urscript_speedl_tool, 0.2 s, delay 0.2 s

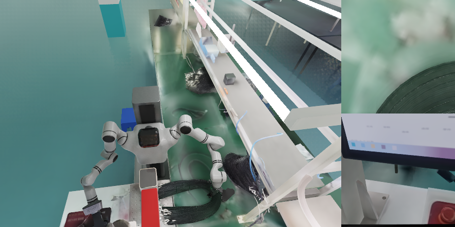R -398 1205 169, 32 60 -74, -92 1 -39, 66. L 297 1294 414, 3 100 1, -85 3 -53, 0. Camera 1341, 0 72 69, 100 0 0

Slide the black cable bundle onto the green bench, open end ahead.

speedl(in_tool([0.000, 0.000, 0.000, 0.00, 0.00, 0.00]), a=5) # right
rq_move(0) # right
speedl(in_tool([-0.011, 0.020, 0.010, 0.00, 0.00, 0.00]), a=5) # left
rq_move(255) # left
